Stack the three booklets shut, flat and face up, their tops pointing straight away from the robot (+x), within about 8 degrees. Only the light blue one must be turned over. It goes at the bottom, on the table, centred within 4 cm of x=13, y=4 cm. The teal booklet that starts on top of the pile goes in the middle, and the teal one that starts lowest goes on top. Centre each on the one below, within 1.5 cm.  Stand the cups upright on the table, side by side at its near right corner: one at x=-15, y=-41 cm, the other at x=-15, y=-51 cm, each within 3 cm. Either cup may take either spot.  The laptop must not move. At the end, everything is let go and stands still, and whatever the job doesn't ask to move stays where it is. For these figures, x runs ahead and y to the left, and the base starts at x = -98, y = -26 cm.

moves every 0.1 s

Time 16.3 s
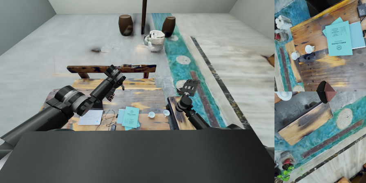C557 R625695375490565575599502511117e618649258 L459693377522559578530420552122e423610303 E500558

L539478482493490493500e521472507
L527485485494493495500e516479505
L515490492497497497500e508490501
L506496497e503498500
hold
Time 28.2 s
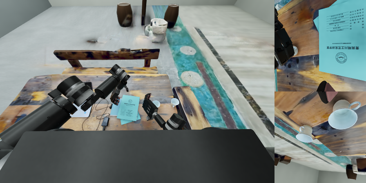C557 R542706338492598518517483597107e612652242 L468696372519562576521422559117e435598305 E500558

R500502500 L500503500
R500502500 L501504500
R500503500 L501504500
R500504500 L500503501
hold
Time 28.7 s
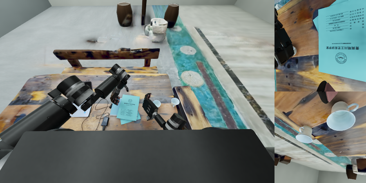C557 R542705338492598518517483597107e612652242 L468695372519562576521422559117e435598305 E500558

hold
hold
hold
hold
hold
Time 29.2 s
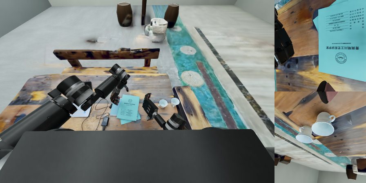C557 R542705338492598518517483597107e612652242 L468695372519562576521422559117e435598305 E500558

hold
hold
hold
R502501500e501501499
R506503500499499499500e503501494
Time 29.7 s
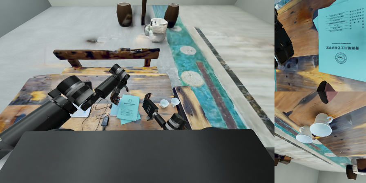C557 R542705338492598518517483597107e613652241 L468695372519562576521422559117e435598305 E500558

R512505500498498499500e505501489
R519505502497499500500e507501485
R525502504e508500483
R529500507e509500482
R531497509501502501500e509499482
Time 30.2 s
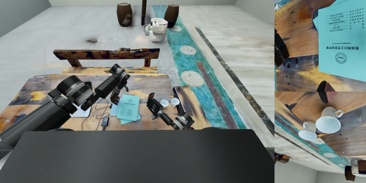C557 R554705340492598516515485598107e616652234 L468695372519562576521422559117e435598305 E500558

R531496509502503502500e509499484
R527496508502502501500e508499487
R518498504e504499493
R507500501e502500497
hold
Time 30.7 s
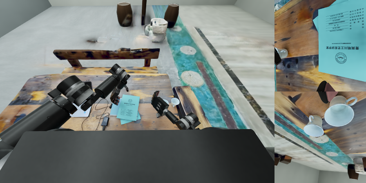C557 R564703343492598519517483597107e619651229 L468695372519562576521422559117e434598305 E500558

hold
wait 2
R503506502 L498501499500499498500
R505511503 L497501498499499496500
R506512504 L495503498499500496500
R506512504 L495502498499500496500
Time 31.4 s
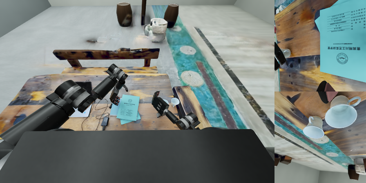C557 R566708344491598519517483597107e620651230 L467695372521562576517421560117e426606305 E500558

R507512504500501500500 L495502498499500496500
R507512504 L495502499500500497500
R504507503 L497501499
R504507502 L497501498499500497500
R506510503 L495501498499500495500
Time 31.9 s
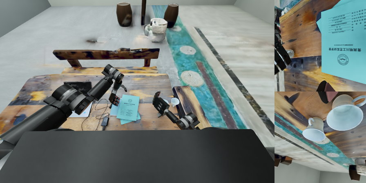C557 R568713346491598519518483597107e622651232 L465695371525561575512421560117e418612305 E500558

R507511504 L493502498499499495500
R507511504 L494502497499500495500
R507510503 L495502498499500496500
R504506502 L497502499
R503505502 L498501499500500498500
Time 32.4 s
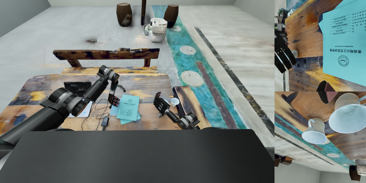C557 R572717348492598519518483597107e624651234 L462695370529560574506421562117e411617304 E500558

R504506502 L497500498500500496500
R505507502 L496501498499500496500
R504507502 L496502499
R503506502 L497501499500499498500
R503505502 L498501499500500497500
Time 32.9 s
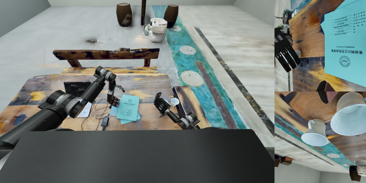C557 R574720349492598519518483597107e625651236 L461695370533559574502422562117e406620303 E500558

R503505502 L497501499
R503504502 L497501499499499498500
R502504501 L498501499
R502504501 L498501499
R502503501 L499501499500500499500
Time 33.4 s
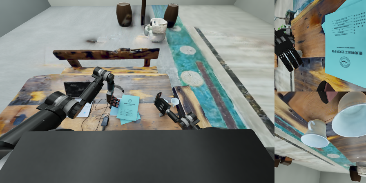C557 R575722350492598519518483597107e625651237 L460695369534559573499422563117e404621303 E500558

R502502502501500500493 L499501499500500498500
R501502502501500500493 L498501499500500497500
R500503501 L497501499
R500502502 L497501499499500498500
R501502502 L498501499
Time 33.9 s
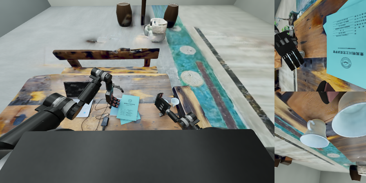C557 R575723351492598520518482597100e625651237 L458695369537558573496423563117e401623302 E500558

R501502502 L498501499500500498500
R501502502 L498501499
R500502502 L497501499499500498500
R500502502 L498501499
R500502502 L498501499500500498500
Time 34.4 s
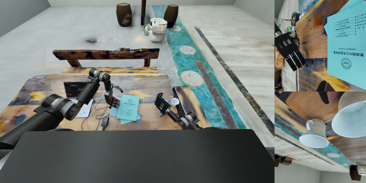C557 R576724352492598520518482597100e625651238 L457695369539557572494423564117e399624301 E500558

R501502501 L498501499
R501501501 L497501499500500498500
R500501502
hold
hold
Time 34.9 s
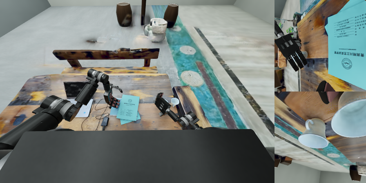C557 R576724352492598520518482597100e625651240 L457695368540556572492423564117e397625300 E500558

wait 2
R498502504499500500480
R496503508499499499480
R498502506500499499471
R500501502500500500469
R500500500
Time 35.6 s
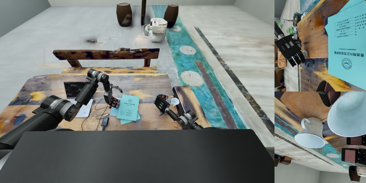C557 R575725354492598519518483597050e625651242 L457695368540556572492423564117e397625300 E500558

hold
hold
hold
R500486500
R500471500
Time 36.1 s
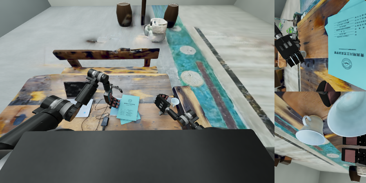C557 R575720354492598518518483597050e627650241 L457695368540556572492423564117e397625300 E500558

R505471484
R511476467
R508490478
R502499495
hold
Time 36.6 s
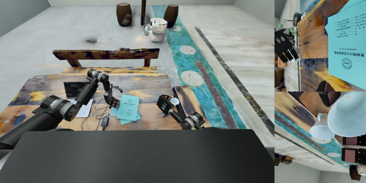C557 R578712346492598518518483597050e631649232 L457695368540556572492423564117e397625300 E500558

hold
hold
R500501496e500500496
R499503486500501503500e497500483
R499506472500503505500e493499467
R502509459500506506500e489497454
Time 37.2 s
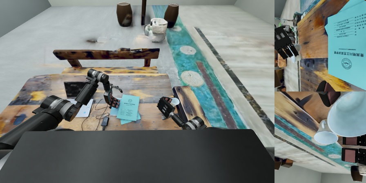C557 R578714337488597520522483596050e629648222 L457695368540556572492423564117e397625300 E500558

R507508451500507506500e487492443
R513507444499507505500e487486437
R520507438499509504500e486479434
R526505437499510503500e485473435
R529502438499509501500e486469440
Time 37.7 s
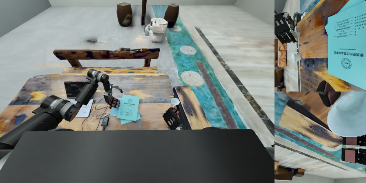C557 R587715307484596523538485591050e622639190 L457695368540556572492423564117e397625300 E500558

R531498443499507498500e487468448
R528498450498506498500e490470458
R523498462499505497500e493476471
R513499477499503498500e496486484
R504501491e498495494
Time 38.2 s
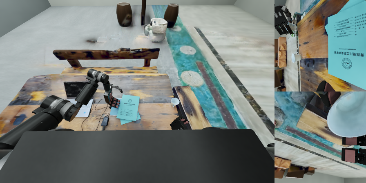C557 R599714287489597522545485588050e617626172 L457695368540556572492423564117e397625300 E500558

hold
hold
hold
hold
R501506500
R501512500
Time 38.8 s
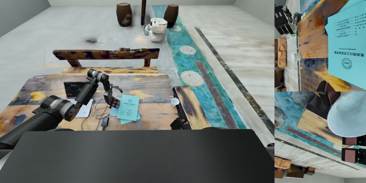C557 R599716287489597522545485588050e617626172 L457695368540556572492423564117e397625300 E500558

R501514500
R502514499
R502514499
R501510500
R500505501
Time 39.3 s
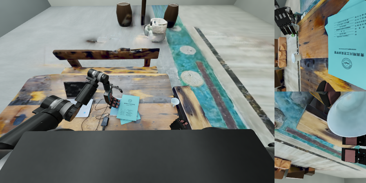C557 R600722286489597522545485588050e616629175 L457695368540556572492423564117e397625300 E500558

R500505500
R499503500500500501524
R499501500500500501524
R500501500500500500506
hold
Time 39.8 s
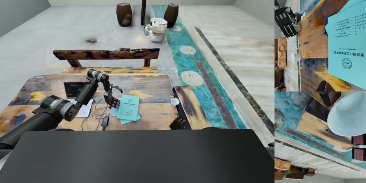C557 R600723286488597522545485588073e616629175 L457695368540556572492423564117e397625300 E500558

hold
hold
hold
R501500494500500500527
R502500488500500500527
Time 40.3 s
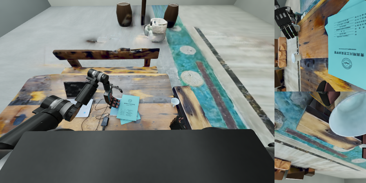C557 R600723285488597522545485588096e616628174 L457695368540556572492423564117e397625300 E500558

R502501492500500500508
R497491495500500500505
R493481494500500500506
R488468495
R483458497
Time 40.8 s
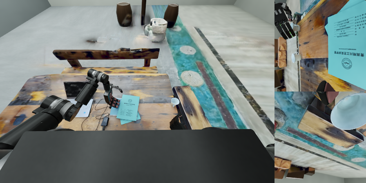C557 R596712282489597522545485588106e615623168 L457695368540556572492423564117e397625300 E500558

R481455496
R482456496
R490475498
R498495499
hold
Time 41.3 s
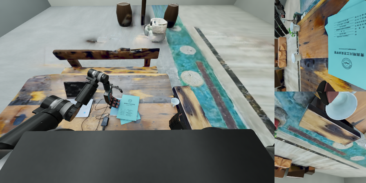C557 R590698281488597522545485588106e612617163 L457695368540556572492423564117e397625300 E500558

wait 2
R500501501e500501501
R499500505501499500500e501503502
R498498510503498500500e502506505
R498497515505498500500e503509507
R497497519506498501500e504511509
R496496524506496502500e505513512
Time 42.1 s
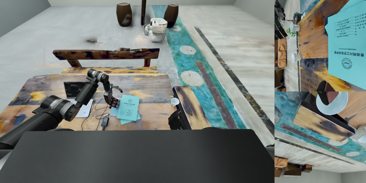C557 R589697287487595528543480588106e613620165 L457695368540556572492423564117e397625300 E500558

R494495527507495502500e506514513
R495493529509494500500e507516515
R492495530508493501500e508516517
R491494532508492501500e508517519
R490494532507491501500e508517521
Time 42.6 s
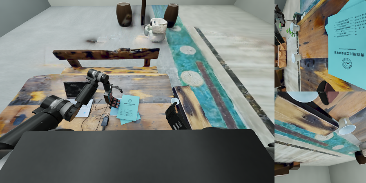C557 R585693305478589540531468589106e618629175 L457695368540556572492423564117e397625300 E500558

R490496531506490501500e509517522
R490496531506489500500e509517524
R492499530504489499500e509517525
R493501529503489498500e509516526
R495502528502489497500e509515527
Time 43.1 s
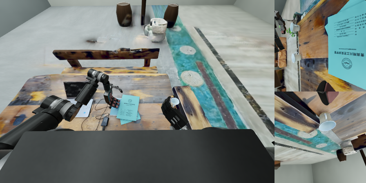C557 R579693320469586541512461591106e623637188 L457695368540556572492423564117e397625300 E500558

R498505526500489496500e510514527
R502507525499490495500e510512527
R506508524498491495500e509511527
R510509523496493494500e508510526
R515510522495495493500e508509526
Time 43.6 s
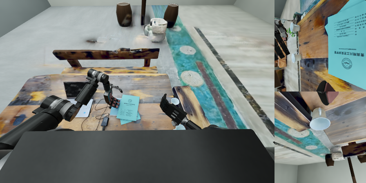C557 R581698332469590531494466594106e627643202 L457695368540556572492423564117e397625300 E500558

R517509521496496493500e508507524
R519508520496497493500e508506523
R520507518495499493500e507505521
R521505516495500494500e506504519
R521503514496500494500e506503517
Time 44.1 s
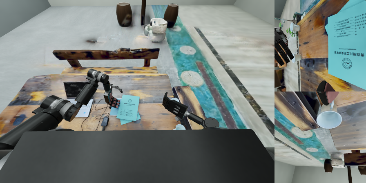C557 R593702341481596519487478597106e631646214 L457695368540556572492423564117e397625300 E500558

R519503513497501495500e505502514
R515502510498501496500e503502511
R512501507498501497500e502501508
R507500504e501501505
R502500502e501501502
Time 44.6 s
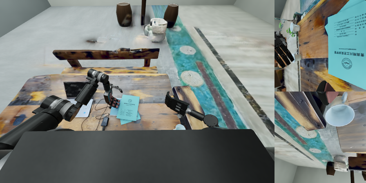C557 R599703345486598516487483598106e633647219 L457695368540556572492423564117e397625300 E500558

hold
hold
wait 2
R502505504
R503510506
R503512507
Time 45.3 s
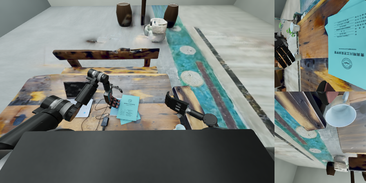C557 R600706347486598516487483598106e633647220 L457695368540556572492423564117e397625300 E500558

R504512507
R504511507
R503511507
R502509505
R504509505
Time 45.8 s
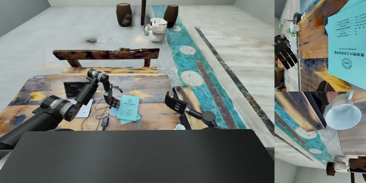C557 R602712350486598516487483598106e634647225 L457695368540556572492423564117e397625300 E500558

R505510506
R506511506
R505510506
R505509505
R503505503
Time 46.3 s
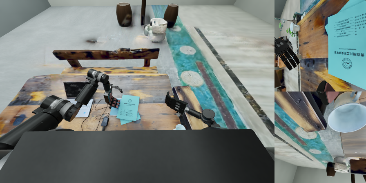C557 R605716353486598516487483598106e634648229 L457695368540556572492423564117e397625300 E500558

R502505503
R503507503
R503507503
R503506503
R503505503
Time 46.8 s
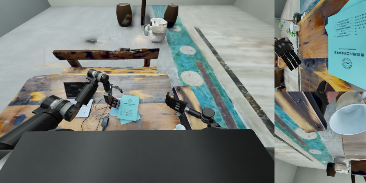C557 R606720354486598516487483598106e634648231 L457695368540556572492423564117e397625300 E500558

R502505503
R502505503
R502504503
R502503502
R501503502
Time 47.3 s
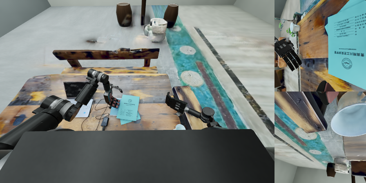C557 R607722356486598516487483598106e634648233 L457695368540556572492423564117e397625300 E500558

R501503502
R501502502500500500494
R500502502500500500494
R500502503
R500501503
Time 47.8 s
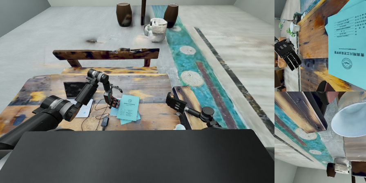C557 R608723357486598516487483598100e634648234 L457695368540556572492423564117e397625300 E500558

R500501502
R500502502
R500502502
R499502502
R499502502
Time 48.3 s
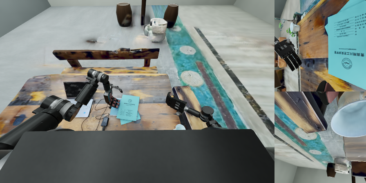C557 R608724358486598516487483598100e634648236 L457695368540556572492423564117e397625300 E500558

R500501502
R500501502
R500502502
R500502502
R499501501
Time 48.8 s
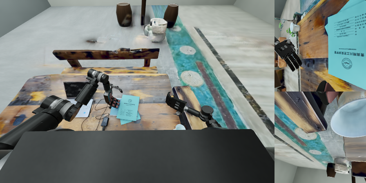C557 R608724359486598516487483598100e633648237 L457695368540556572492423564117e397625300 E500558

hold
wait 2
R497501503500500500480
R494502506500500500480
R496501504500500500471
R498500501500500500469
